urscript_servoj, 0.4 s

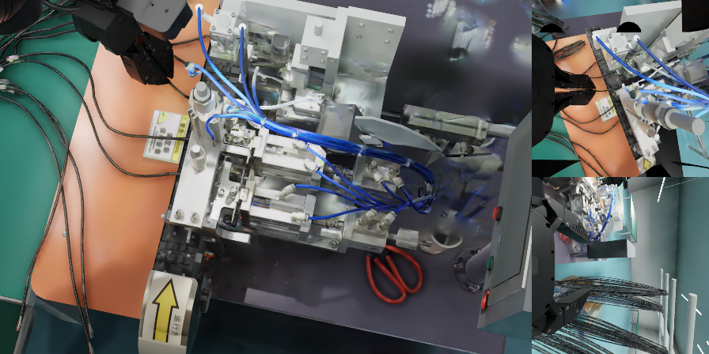R joints 74 -8 -4 -145 -6 -10 3, 271 -235 224, 96 13 -25, 13 -99 0, 108. L joints 96 132 58 -47 32 -19 -57, 505 373 48, 3 -28 -96, -99 10 -6, 3. Camera 164 41 1114, 25 13 -96, 46 -89 0
servoj([1.2970, -0.1395, -0.0777, -2.5371, -0.1100, -0.1797, 0.0514]) # right
rq_move(0) # right
servoj([1.6772, 2.3005, 1.0057, -0.8207, 0.5521, -0.3248, -0.9929]) # left
rq_move(247) # left

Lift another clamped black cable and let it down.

servoj([1.7718, 2.3542, 1.0201, -0.6867, 0.5667, -0.3994, -0.9701]) # left
rq_move(255) # left
